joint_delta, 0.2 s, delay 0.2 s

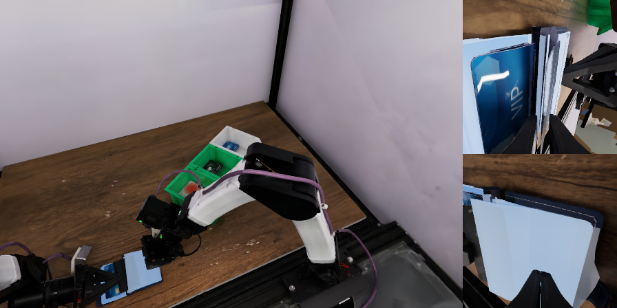R joints 56 114 63 -7 -21 59, 201 101 19, -2 60 -80, 4 -80 -60, 0. L joints 9 104 32 -36 63 17, 195 189 28, 1 -89 -45, 6 -45 89, 8. Camera -117 0 707, 64 -27 -72, -39 -92 0

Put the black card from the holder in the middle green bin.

R500508495487507501500 L483498493554507466499
